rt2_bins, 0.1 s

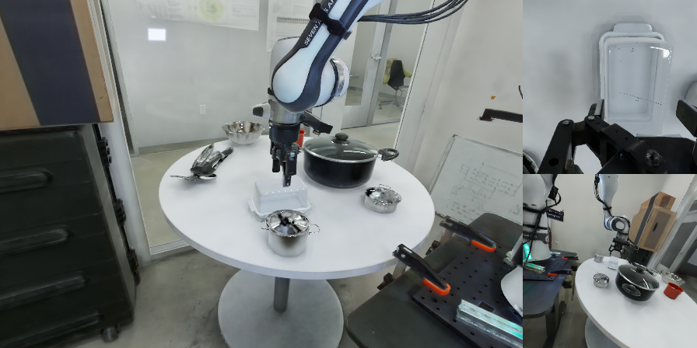R 531 141 97, 0 0 -100, -94 33 0, 81. Camera 36 545 431, 74 -51 -45, -56 -83 2

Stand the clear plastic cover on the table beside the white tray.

0 128 126 128 127 128 129 2
